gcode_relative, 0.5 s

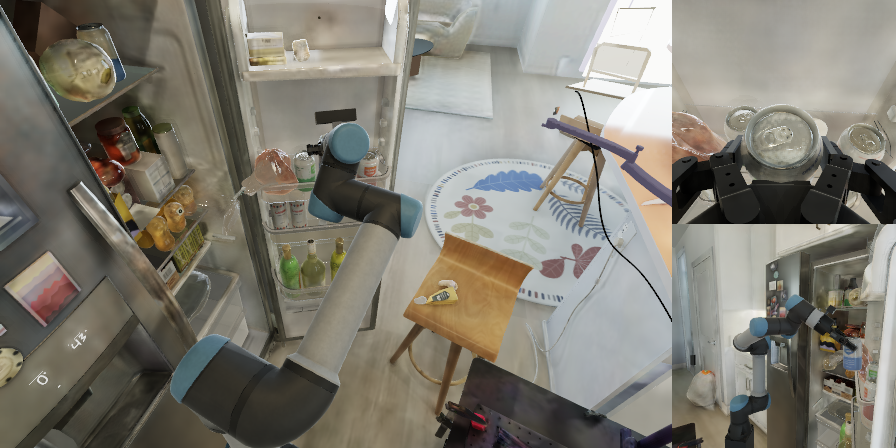R 591 -270 1274, 82 -14 -56, -17 -99 0, 63. Camera -199 1 1797, 68 -25 -69, -34 -94 0

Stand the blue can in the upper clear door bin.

G91 G1 X52.0 Y-16.4 Z-38.9 A0.0 B1.0 C0.3 S22.9
